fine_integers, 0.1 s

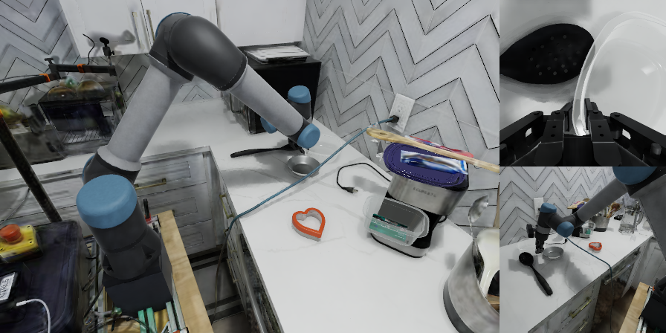R 693 295 40, 29 17 -94, 91 -34 22, 10. Camera 179 -496 603, 26 77 -58, 95 -32 -1
69272,29496,3982,24907,17812,5236,1014

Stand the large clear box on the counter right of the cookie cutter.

69178,29521,4580,24886,17821,5234,7
